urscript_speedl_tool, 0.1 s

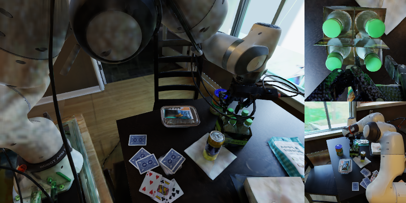R 329 471 469, 0 100 0, -99 0 17, 45. Camera 629, -2 65 76, 100 3 0

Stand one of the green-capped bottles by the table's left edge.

speedl(in_tool([-0.003, -0.007, 0.008, 0.01, 0.01, -0.05]), a=5)
rq_move(135)
